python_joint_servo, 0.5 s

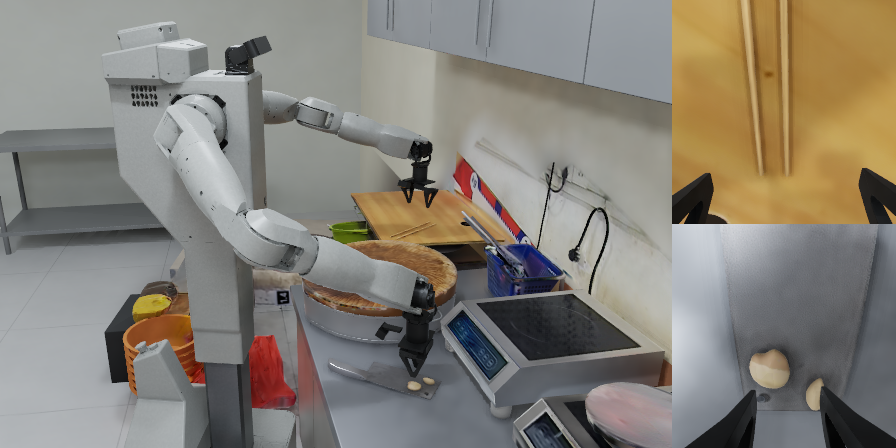R joints -58 -50 89 73 38 38 53, 607 -332 55, 0 1 -100, 32 95 1, 40. L joints 66 64 -82 -62 -16 -42 67, 617 593 201, 0 -3 -100, -76 65 -2, 89. Camera 563 -1684 935, -11 93 -34, 99 12 0
right.servo_j([-1.020, -0.874, 1.546, 1.278, 0.665, 0.668, 0.931])
right.gripper.move(0.040)
left.servo_j([1.153, 1.116, -1.431, -1.079, -0.288, -0.725, 1.170])
left.gripper.move(0.089)

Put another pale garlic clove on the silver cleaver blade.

right.servo_j([-1.054, -0.940, 1.531, 1.503, 0.578, 0.574, 1.084])
left.gripper.move(0.090)
